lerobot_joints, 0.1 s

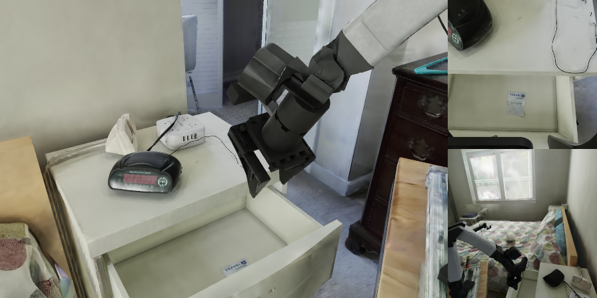R joints 31 94 46 -13 17 26, 299 146 260, 55 0 -84, 2 -100 1, 65. Camera -84 498 617, 73 -49 -49, -56 -83 0
{"j1.pos": 31.2, "j2.pos": 94.0, "j3.pos": 46.3, "j4.pos": -13.1, "j5.pos": 16.5, "j6.pos": 25.7, "grip.pos": 88}

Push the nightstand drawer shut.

{"j1.pos": 38.1, "j2.pos": 91.8, "j3.pos": 40.6, "j4.pos": -10.0, "j5.pos": 21.3, "j6.pos": 32.9, "grip.pos": 88}
